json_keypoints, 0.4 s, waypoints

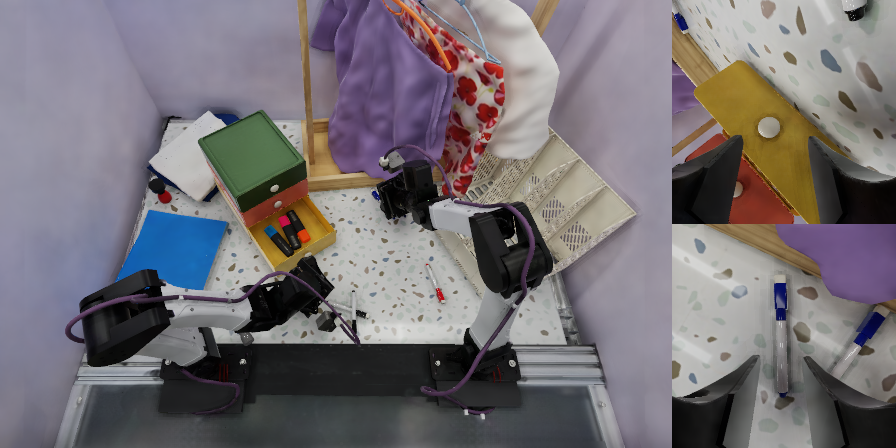R 421 -132 41, 65 38 -66, 51 -86 0, 38. L 215 81 57, 63 -40 -67, -42 54 -73, 55. Camera -167 11 968, 49 0 -87, 0 -100 0
{"right": {"points": [343.2, -177.2, 119.7, 406.4, -106.6, 40.6, 435.7, -156.6, 40.6]}, "left": {"points": [139.3, 129.0, 136.7, 199.0, 101.4, 29.5, 230.8, 60.7, 84.0]}}

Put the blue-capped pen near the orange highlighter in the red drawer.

{"right": {"points": [344.0, -178.2, 103.0, 404.2, -104.5, 24.4, 435.4, -153.4, 23.8]}, "left": {"points": [149.8, 121.8, 128.7, 208.3, 89.8, 22.0, 238.3, 48.4, 77.7]}}
